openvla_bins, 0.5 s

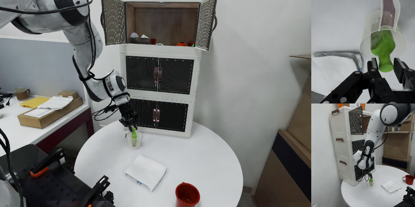R -125 149 887, 33 94 11, 57 -29 77, 31. Camera 618, 4 -92 -40

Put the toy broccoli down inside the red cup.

128 128 128 128 128 128 140
